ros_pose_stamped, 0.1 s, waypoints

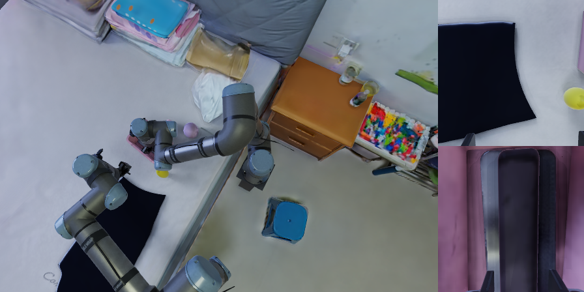R 533 -184 65, 0 -1 -100, -14 -99 1, 51. L 487 51 313, -4 1 -100, -12 -99 0, 87. Camera 46 -6 1445, 13 -24 -96, -88 -48 0
right_pose: {position: {x: 0.5326, y: -0.1842, z: 0.0649}, orientation: {x: 0.998, y: -0.070, z: -0.002, w: 0.004}}
right_gripper: {position: 0.0506}
left_pose: {position: {x: 0.4865, y: 0.0507, z: 0.3132}, orientation: {x: -0.998, y: 0.058, z: 0.020, w: 0.002}}
left_gripper: {position: 0.0873}

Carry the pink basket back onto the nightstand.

right_pose: {position: {x: 0.5390, y: -0.2132, z: 0.1443}, orientation: {x: 0.997, y: -0.075, z: -0.002, w: 0.004}}
left_pose: {position: {x: 0.4864, y: 0.0507, z: 0.3133}, orientation: {x: -0.998, y: 0.057, z: 0.023, w: 0.004}}
left_gripper: {position: 0.0876}
